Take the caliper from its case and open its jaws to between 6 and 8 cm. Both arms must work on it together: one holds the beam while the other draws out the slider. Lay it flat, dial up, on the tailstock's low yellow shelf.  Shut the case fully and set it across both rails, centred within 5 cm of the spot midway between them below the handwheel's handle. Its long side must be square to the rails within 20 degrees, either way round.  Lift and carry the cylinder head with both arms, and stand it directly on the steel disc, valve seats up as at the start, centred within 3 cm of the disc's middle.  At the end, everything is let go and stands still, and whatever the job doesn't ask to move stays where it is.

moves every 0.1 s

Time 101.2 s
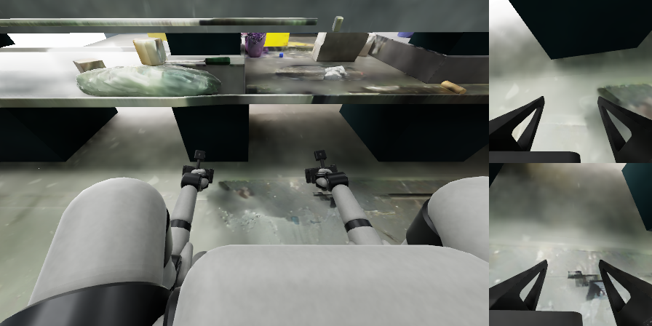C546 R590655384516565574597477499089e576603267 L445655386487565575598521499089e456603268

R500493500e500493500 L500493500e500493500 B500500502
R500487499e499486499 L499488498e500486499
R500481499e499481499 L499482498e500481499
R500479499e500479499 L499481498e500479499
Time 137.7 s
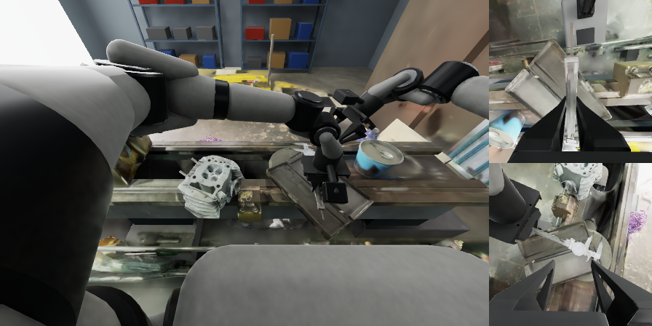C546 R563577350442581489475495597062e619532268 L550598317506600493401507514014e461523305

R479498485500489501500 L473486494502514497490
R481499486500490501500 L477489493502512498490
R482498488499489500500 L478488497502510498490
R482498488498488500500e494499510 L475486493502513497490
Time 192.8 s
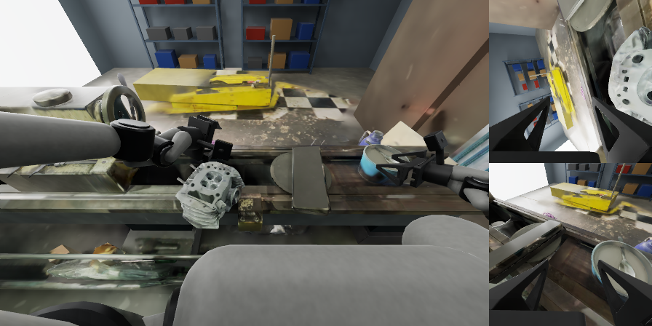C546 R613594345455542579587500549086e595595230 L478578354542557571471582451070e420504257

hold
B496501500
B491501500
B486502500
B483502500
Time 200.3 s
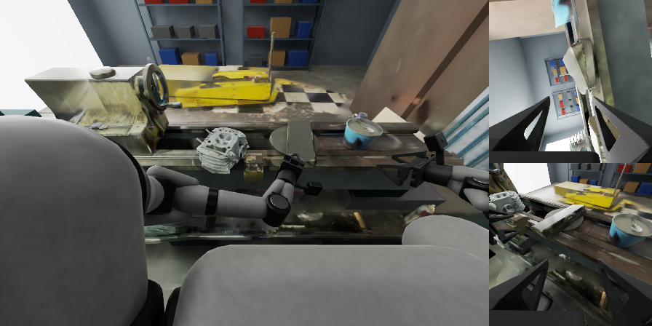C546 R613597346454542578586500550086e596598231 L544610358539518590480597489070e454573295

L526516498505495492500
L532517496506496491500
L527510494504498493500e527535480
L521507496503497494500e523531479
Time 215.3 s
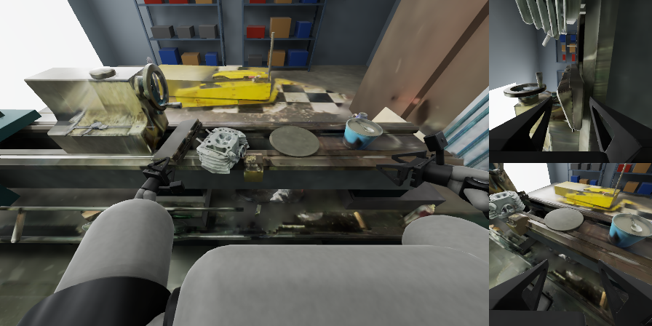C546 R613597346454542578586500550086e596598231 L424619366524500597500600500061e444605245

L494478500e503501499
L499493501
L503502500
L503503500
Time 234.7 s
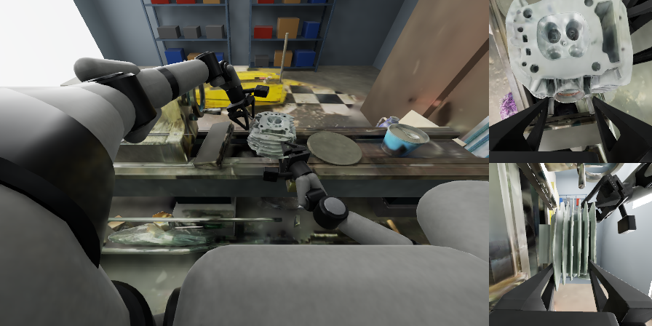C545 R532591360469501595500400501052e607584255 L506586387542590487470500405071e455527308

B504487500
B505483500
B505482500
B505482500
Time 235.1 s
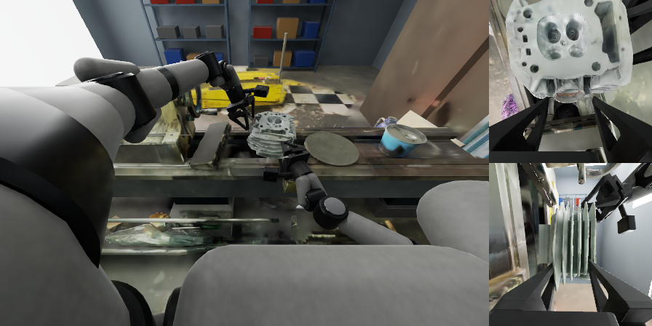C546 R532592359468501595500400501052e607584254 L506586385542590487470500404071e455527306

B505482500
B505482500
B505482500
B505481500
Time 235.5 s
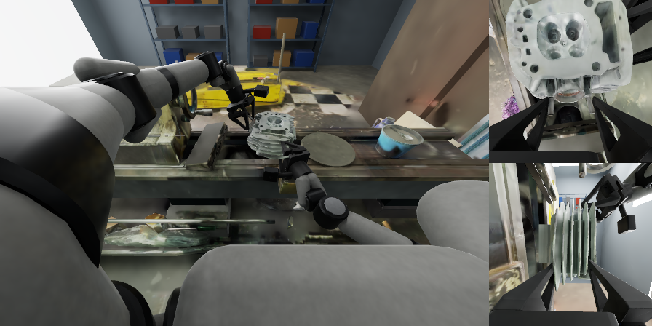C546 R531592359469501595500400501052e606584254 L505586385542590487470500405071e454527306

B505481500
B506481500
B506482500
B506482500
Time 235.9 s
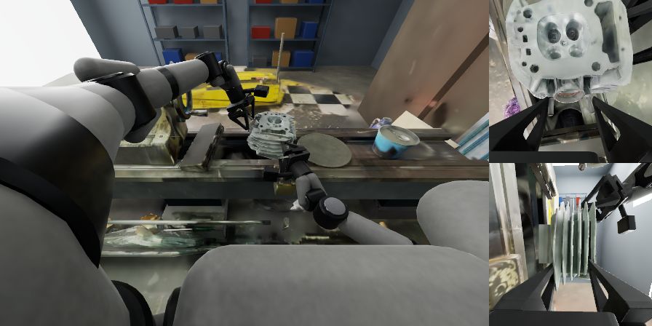C546 R531593357468501595500400501052e606585253 L505587384542590487470500405071e454528305

B505482500
B505482500
B505482500
B505482500
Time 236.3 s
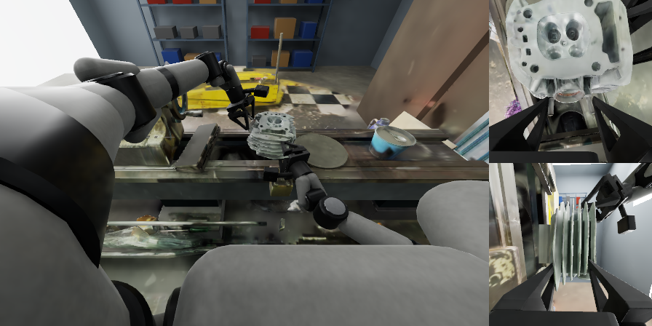C546 R529595360468501595500400501052e604587256 L503589387542590487470500405071e452530308

B505481500
B505481500
B505481500
B505482500
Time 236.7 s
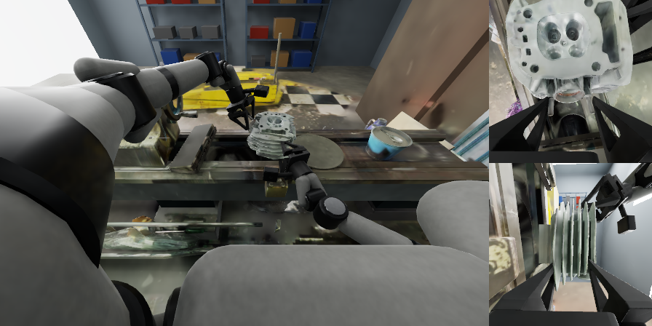C546 R533591359468501595500400501052e608584255 L507586386542590487470500405071e456527307

B506482500
B506482500
B506482500
B505481500
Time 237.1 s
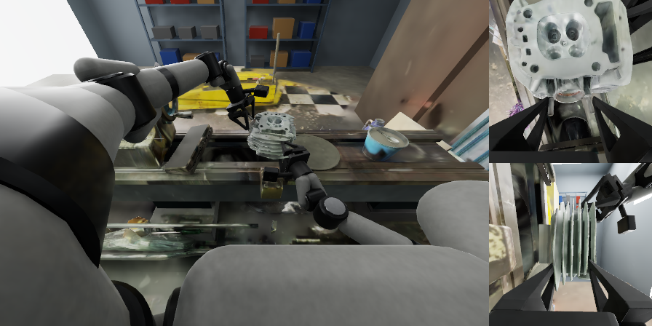C546 R532592359468501595500400501052e607584254 L506586385542590487470500404071e454527306

B505481500
B505481500
B505482500
B505482500
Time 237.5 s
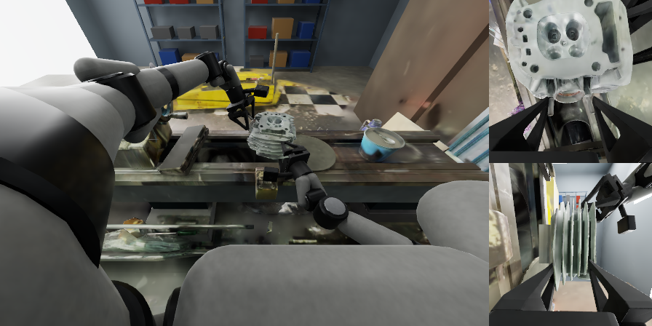C546 R535591357468501595500400501052e610584252 L509586384542590487470500405071e457527304

B505482500
B505482500
B505482500
B506482500
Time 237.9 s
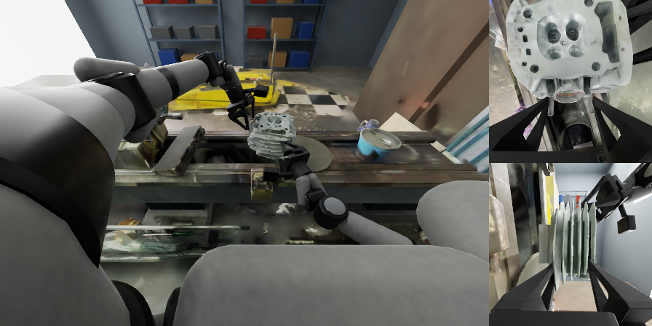C547 R527589359469501595500400501052e602582253 L502584385542590487470500405071e450525306

B506482500
B506481500
B505481500
B505481500
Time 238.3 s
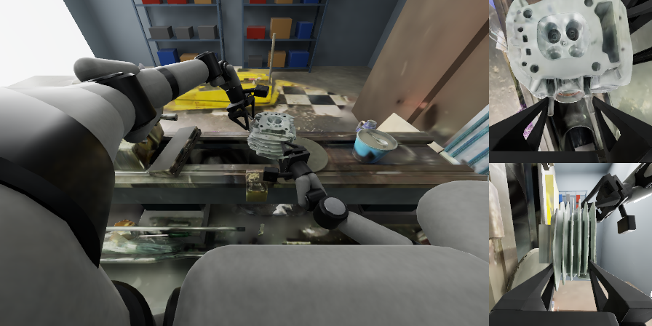C546 R532593359468501595500400501052e608586254 L507588385542590487470500405071e455529306

B505481500
B505482500
B505482500
B505482500
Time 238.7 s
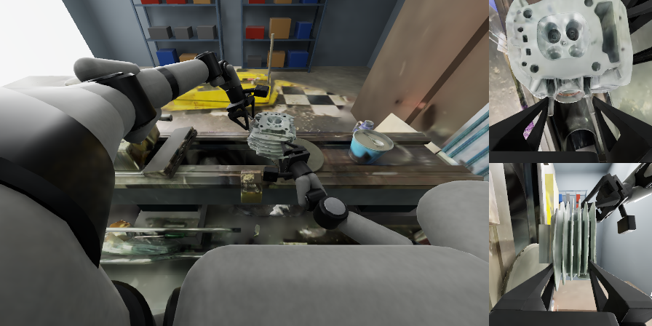C546 R532592358467501595500400501052e608585254 L506587384542590487471500404071e455528305

B505482500
B505482500
B506482500
B506482500
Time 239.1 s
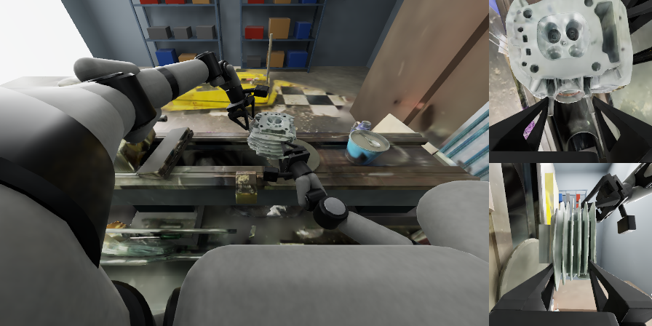C546 R531596358468501595500400501052e606588253 L505590385542590487470500404071e454531305

B506481500
B505481500
B505481500
B505482500
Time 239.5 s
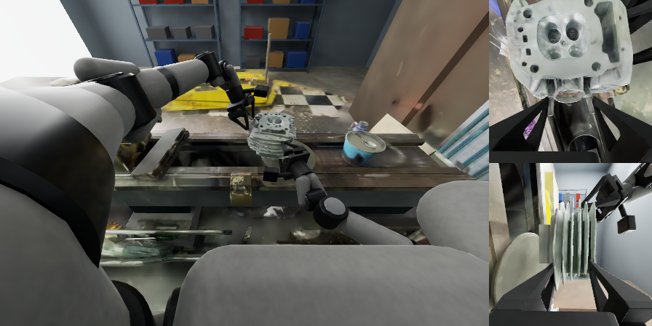C546 R532591359468501595500400501052e607584254 L507586386542590487470500405071e455527307

B505482500
B504487500
B503491500
hold
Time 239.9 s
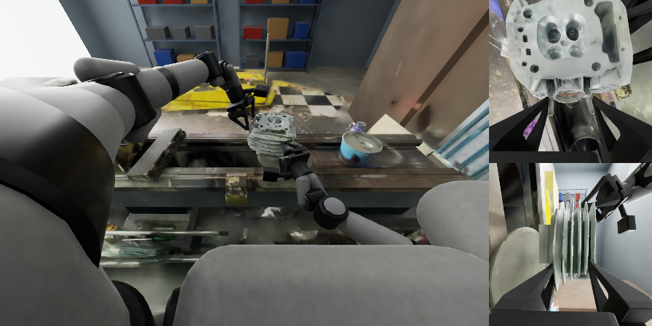C546 R532593357468501595500400501052e607586252 L506588384542590487470500405071e454529304

hold
hold
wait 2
R515501505500497500490 L512501501500497500490
R529502509500494500490 L524502502500494500490
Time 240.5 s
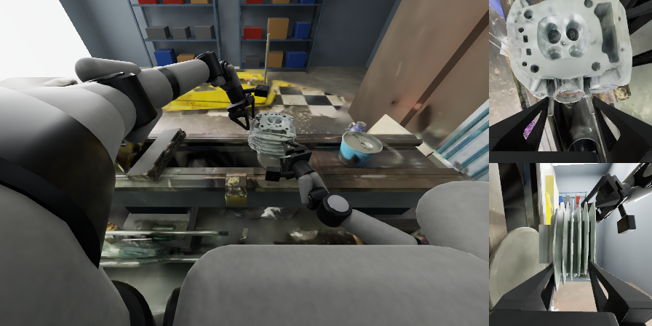C546 R534594358464501593501400501052e609583252 L507588384543590488474499403071e455529305

R537501510501495499490 L531503504502494500490
R536505509500495500490 L529505503501494501490
R535507509499494500490 L528507503501494502490
R530507507499496500490 L524507502501495501490
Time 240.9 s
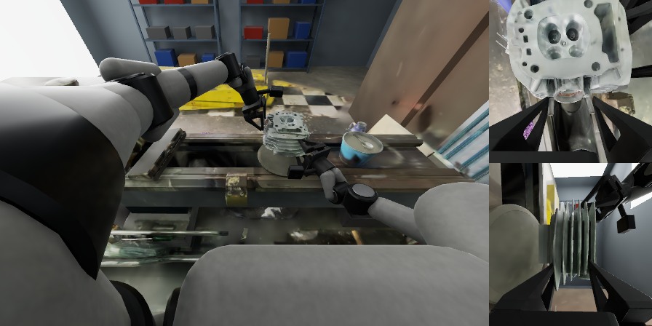C546 R548595362457500590500400501052e616573252 L519590385544590492482500402071e461530306

R524513506500497500490e502501494 L518514502501496501490
R519519506499497500490e496514492 L513520502500496501490
R513519503 L508520501
R505519501 L502520500
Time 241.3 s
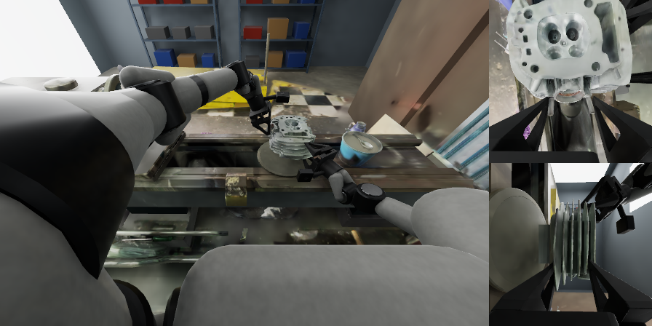C546 R554601363453501588500400501052e616575250 L524595385544589493486499401071e464533308

R503516502 L500516501
R503515501e487524489 L500515501
R502513501e486526486 L499514501
R502512500 L500512501
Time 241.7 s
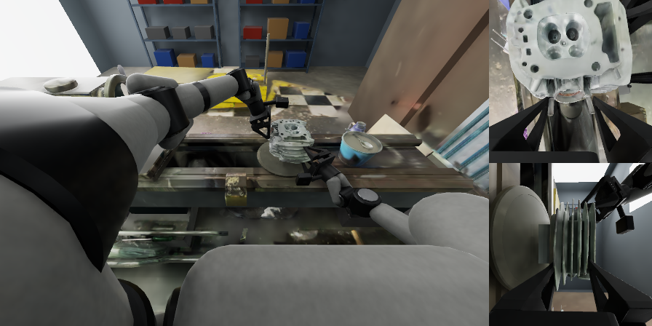C546 R554605363453500588500400500052e612583247 L524600386544589493486499401071e465535308

R501510501 L499510500
R502507501e490515492 L499508501
R502508501e487518490 L500508501
R501510501 L500510501
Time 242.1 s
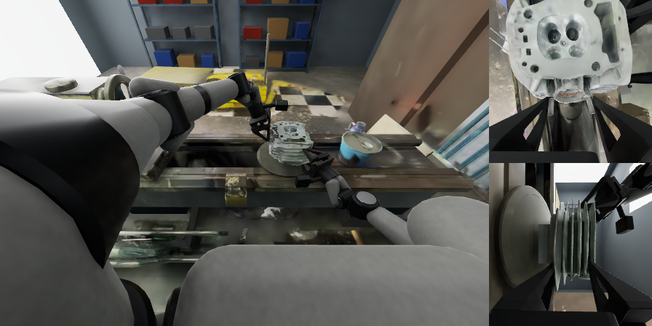C546 R554608363453500588500400499052e609587245 L524602385544589493486499401071e465536308

R501510501 L499511501
R501507501 L499507501
R502503501e494507496 L500503501
R502503501e494507496 L500503501
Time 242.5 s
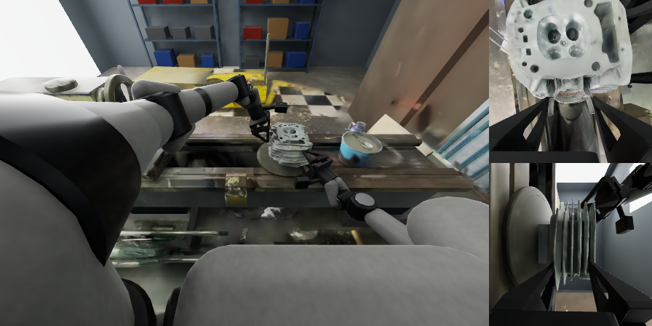C546 R554609363452500588500400499052e607589244 L524604385544589493486499401071e466537308

R502503501 L500503501
R501502501 L499503501
R501502501 L499503501
R501502501 L500503501
R501502501 L500503501
R501502501 L500503501
R501502501 L500503500
R501502501
R501502500
R501502500
R501502500
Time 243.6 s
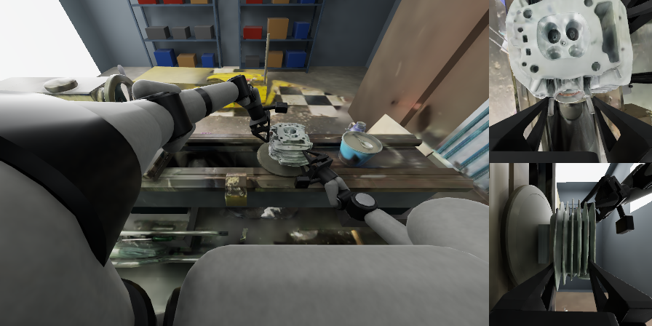C546 R554609364453500588499400499052e607590244 L524604386544590493486499401071e466537308

R500503500
R500502500
R500502500499501501524 L500501499500500500518
R500502500499500501524 L500500500500500500518
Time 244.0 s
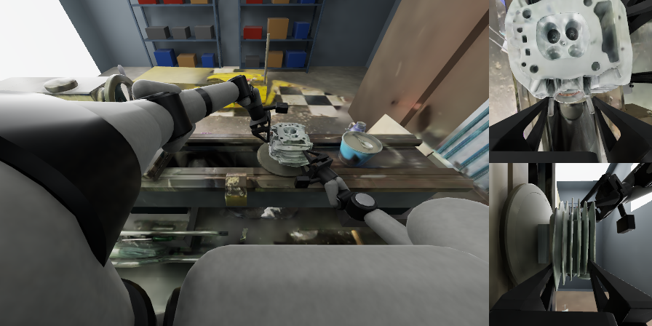C546 R555608365454499589500400499062e606590244 L525604385544590494485500401078e466537308

R499502499499500500522 L499500500500500500517
R494507494 L496500502
R494509493498498500500 L496500502
R496507495 L497499502
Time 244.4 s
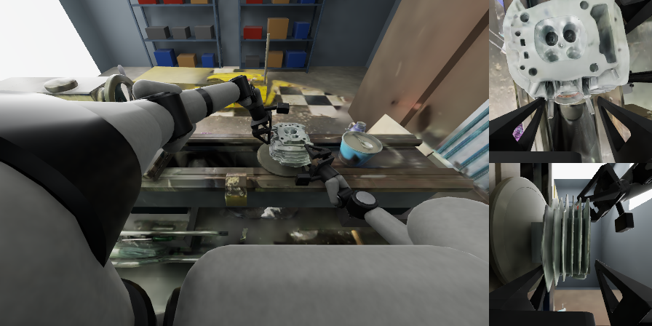C546 R555607365455499589500400498076e607590244 L525604385544590494485500401087e466537308

R497506497 L498499501
R504505488 L494489502
R510503478 L490479502
R516502471 L484468500
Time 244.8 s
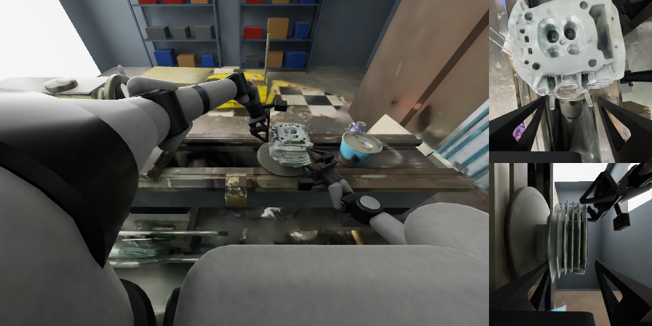C546 R557607359453498588500400498076e608589239 L523600385544590494485500401087e464535308

R517501470e501498464 L484465497
R512502476e492507466 L487474496
R508506478496500501500 L488482494
R506503480497500501500 L491484492
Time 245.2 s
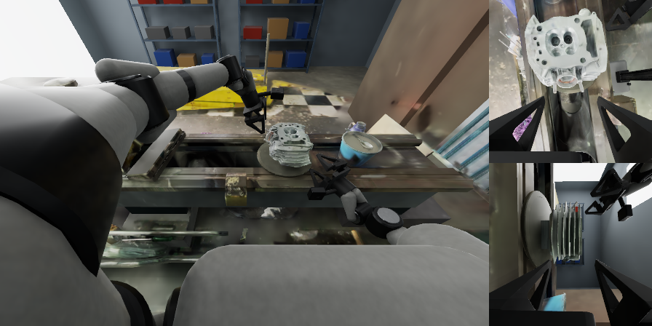C546 R562606350454498589501400498076e608589228 L518590384544590494485501401087e458529305

R508499485e490505477 L491484493
R505500487e485510479 L492485495
R506502489 L493489495
R505502491 L495492495
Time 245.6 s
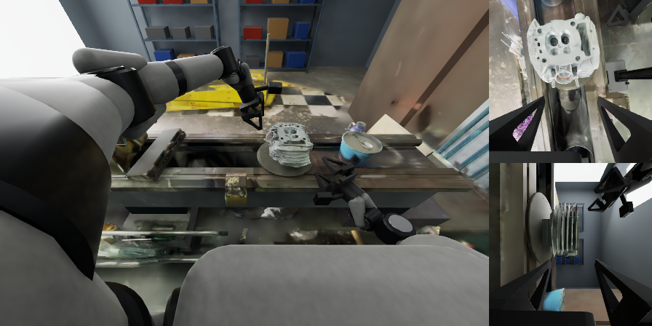C546 R564604345453498588500400498076e604590221 L516585383544590495486501401087e455527304

R504500493e486509488 L496492496
R504501494e482512487 L497492495
R505501494 L496493495
R505501494 L496493496
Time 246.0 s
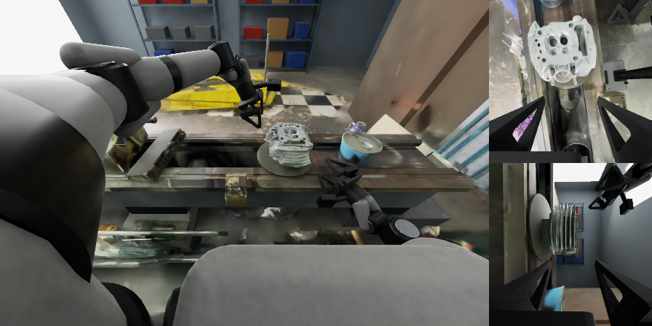C546 R566603343453498588501400498076e600593217 L515583382544590495485501401087e454525303

R502501496 L497495497
R501503498e487508495 L499497497
R501502499e487509496 L500499497
R503501501 L499499497
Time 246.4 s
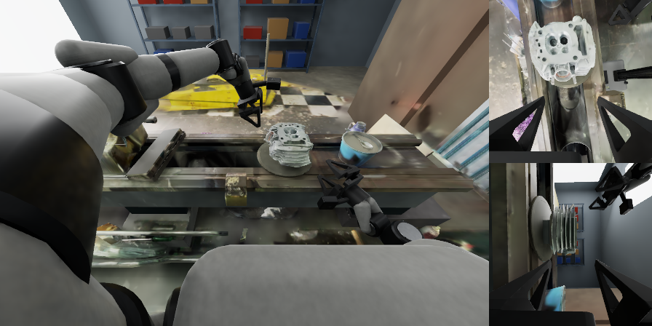C546 R565603342453498588502400499076e597595216 L514582382544590495486501401087e453524303

R502501501 L499499497
R502502501 L500499498
R502502501
hold
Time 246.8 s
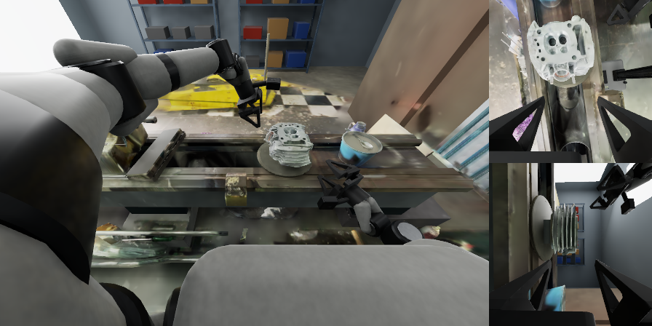C546 R566604342453499588501400499076e597595216 L514582381544590494485501401087e453524303

hold
hold
hold
hold
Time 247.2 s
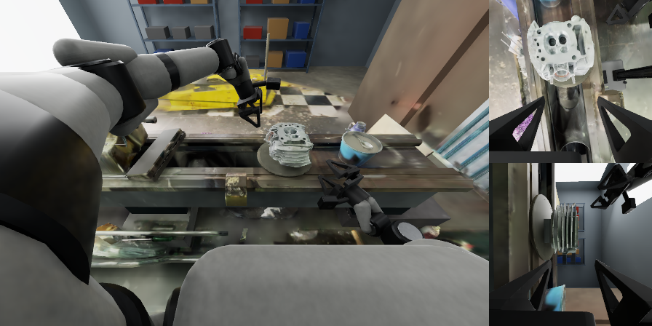C546 R566604342454499589501400499076e597595216 L514582381544590494485501401087e453524303

hold
hold
hold
hold
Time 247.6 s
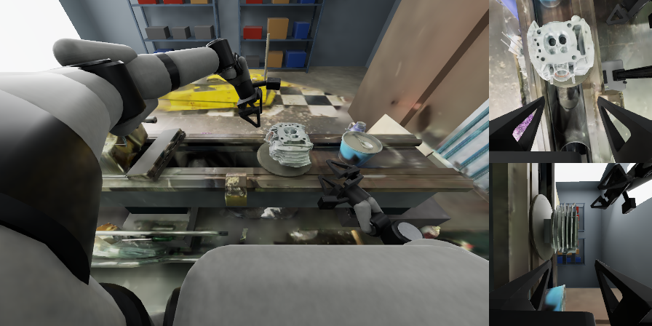C546 R566604342453499589501400499076e597595216 L514582381544590494485501401087e453524303

hold
hold
hold
hold
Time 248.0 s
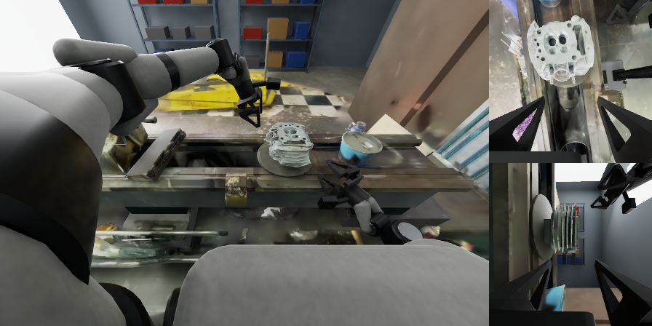C546 R566604342453499589501400499076e597595216 L514582381544590494485501401087e453524303

done
